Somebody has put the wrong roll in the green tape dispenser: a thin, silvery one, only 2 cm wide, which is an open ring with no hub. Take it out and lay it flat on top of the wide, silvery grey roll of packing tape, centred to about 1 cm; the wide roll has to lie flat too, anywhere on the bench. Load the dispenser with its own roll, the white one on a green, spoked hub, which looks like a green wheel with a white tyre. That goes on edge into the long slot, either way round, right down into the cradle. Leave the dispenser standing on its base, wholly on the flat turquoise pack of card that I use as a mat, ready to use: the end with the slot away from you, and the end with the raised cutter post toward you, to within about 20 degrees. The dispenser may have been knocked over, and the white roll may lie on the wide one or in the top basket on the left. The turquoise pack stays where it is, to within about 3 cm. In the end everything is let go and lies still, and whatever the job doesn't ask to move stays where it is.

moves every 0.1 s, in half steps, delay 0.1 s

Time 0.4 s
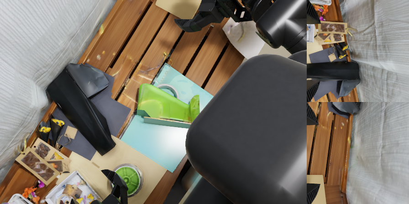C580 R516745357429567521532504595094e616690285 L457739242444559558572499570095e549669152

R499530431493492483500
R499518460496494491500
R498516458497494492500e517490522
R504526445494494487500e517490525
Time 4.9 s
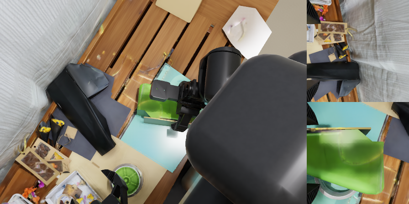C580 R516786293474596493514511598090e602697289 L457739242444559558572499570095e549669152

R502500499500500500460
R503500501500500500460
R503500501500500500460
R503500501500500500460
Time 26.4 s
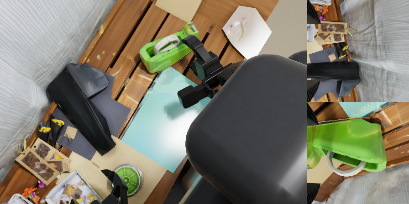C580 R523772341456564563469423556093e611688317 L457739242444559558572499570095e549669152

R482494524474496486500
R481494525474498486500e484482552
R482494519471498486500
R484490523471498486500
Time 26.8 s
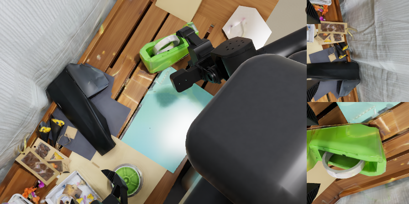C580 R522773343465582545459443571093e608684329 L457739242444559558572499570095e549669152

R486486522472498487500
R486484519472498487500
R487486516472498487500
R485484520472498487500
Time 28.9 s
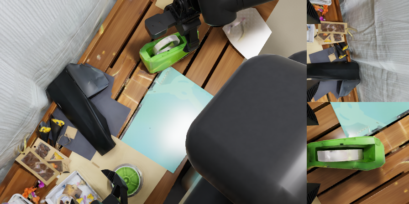C580 R518773347490599490450504586093e594673348 L457739242444559558572499570095e549669152

R497542495
R496544498
R498544497
R499540496
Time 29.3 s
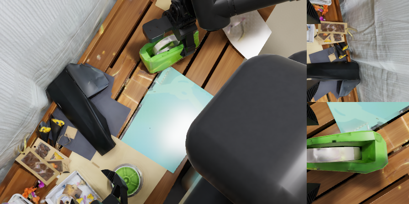C580 R516783346490599488450505587093e591677345 L457739242444559558572499570095e549669152

R501526497
R502512499
hold
R500502500498500501460
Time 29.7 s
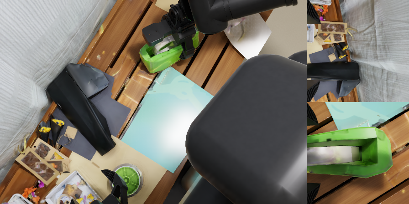C580 R517786346491599488450505587093e589679344 L457739242444559558572499570095e549669152

R499500498498500501460
R500500500500500500460
R500500500500500500460
R500500500500500500460
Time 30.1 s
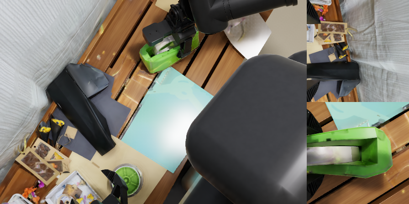C580 R516786346490599488450505587068e589679344 L457739242444559558572499570095e549669152

R500500500500500500460
R500500500500500500460
R500486500
R500474500
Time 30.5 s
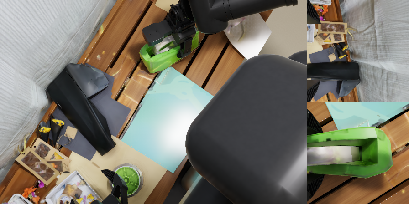C580 R517786346491599488451506587068e590679344 L457739242444559558572499570095e549669152

R493464500
R488460501
R488474503
R487486506
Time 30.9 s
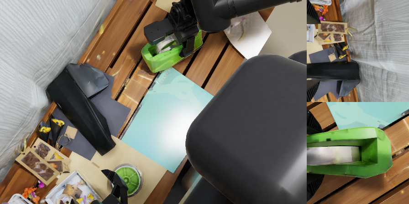C580 R518781345492599488451506587068e591677346 L457739242444559558572499570095e549669152

R489492505
R489492505
R491492504
R491492504
R492494503
R494496502
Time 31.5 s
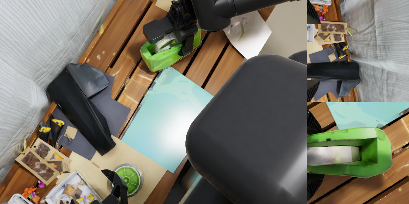C580 R517780346491599488451506587068e591676346 L457739242444559558572499570095e549669152

hold
hold
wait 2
R504498473501516502490
R509496448503532501490
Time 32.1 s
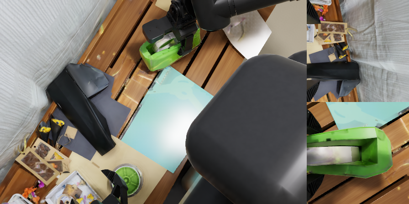C580 R517780346490599489453505588068e592677345 L457739242444559558572499570095e549669152

R511496427500536500490
R509496427501538502490
R509496434503538501490
R511498430501538502490
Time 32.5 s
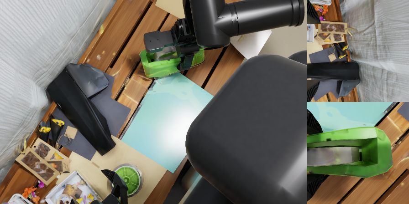C580 R519779332487599496481501598068e595687330 L457739242444559558572499570095e549669152

R510498428501538502490
R511498430500540500490
R510498428500540500490
R511498435501540497490
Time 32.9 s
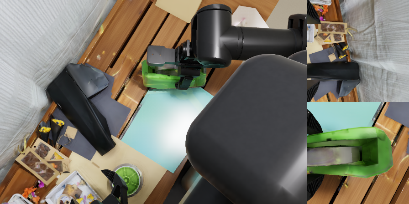C580 R520778318484599500507501600068e598696310 L457739242444559558572499570095e549669152

R510498436502544496490
R509500417499548498490e502520374
R508506411494542499490
R504508427499536498490
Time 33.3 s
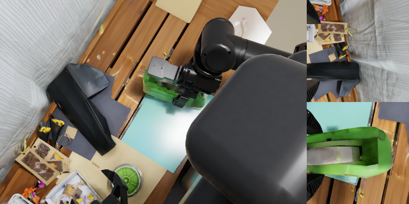C580 R520778307486599507534498594068e598698296 L457739242444559558572499570095e549669152

R499504452497522499490
R497508456496516501490e505496475
R494512463499518498490e506496484
R498514451496514498490
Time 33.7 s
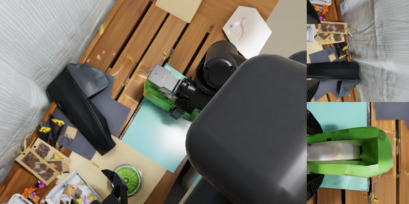C580 R519780298488599510553498585068e597698282 L457739242444559558572499570095e549669152

R498508461496508498490
R500512476497506499490
R501516483e509500525
R501516480e510502537
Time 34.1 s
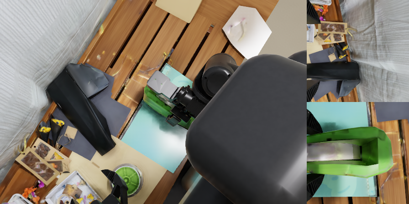C580 R519782294488599508558500581068e598698281 L457739242444559558572499570095e549669152

R500516486499500498490
R498512487
R500512486e503502527
R498512487e503502537
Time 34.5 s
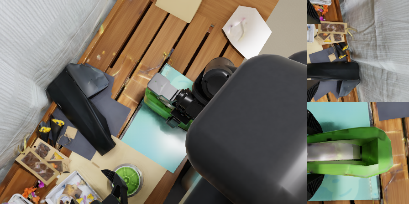C580 R518785293489599508559500581068e599698285 L457739242444559558572499570095e549669152

R503512493
R503506491
R502502489
R502502489
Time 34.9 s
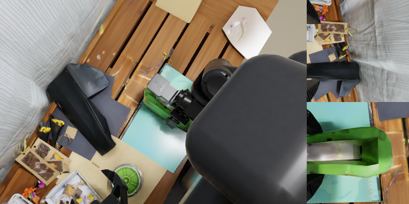C580 R518786293489599509559499581068e599698289 L457739242444559558572499570095e549669152

R502502489
R504502488
R502502489
R503502491
R504502492
R503502493
R503502493
R503502493
R503502493
R504502495
R502502496
R502502496
R502502496
R502502496
R502502496
R502502496
R503502498
R503502498
R502502496
R502502496499500498527
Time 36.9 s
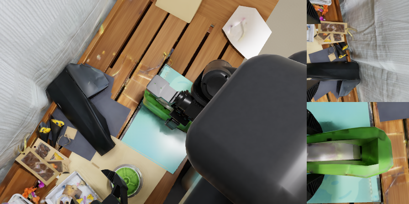C580 R518786293489599509558500581068e599698289 L457739242444559558572499570095e549669152

R503502498499500498527
R500500500500500500524
R497498514503502501512
R498498511
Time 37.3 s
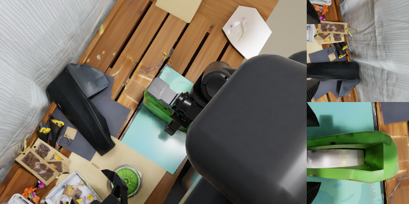C580 R519786291489599507558500582094e599698288 L457739242444559558572499570095e549669152

R499498510
R497498507
R499498506
R504470499 L519512504492510498500
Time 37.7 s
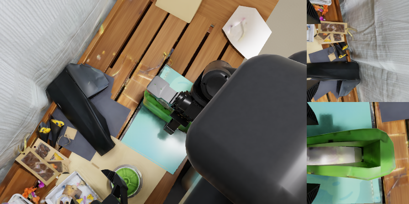C580 R519786292489599508558500581094e599698288 L457739242444559558572499570095e547669151

R508440494 L536526507485518496500
R504438492 L540526509484520494500e450496461
R505438497e518494509 L537524509484520494500e441500462
R507432500e522494519 L538524510483524497500
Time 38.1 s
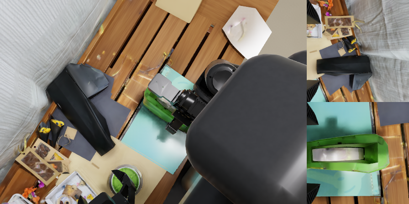C580 R520774291490599507559500581094e602697286 L464745243454568557580504559095e541669147

R507440503504500502500 L534522511486520497500
R508446519506502506500 L530522509487518494500
R513448534507504507500e535486527 L529522507485520496500
R515446548509504511500e540484538 L527520508485522496500
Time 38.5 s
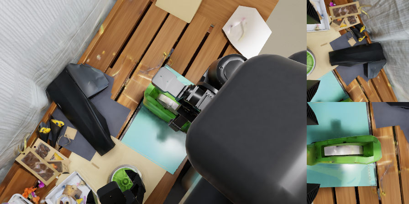C580 R522761295487598511560499580094e606696288 L471751244465576554588508546095e532671144

R508468526506502506500 L532526508482526495500
R502490506 L532530508478530496500
L529530507478532496500
Re504498521 L523528509478532496500
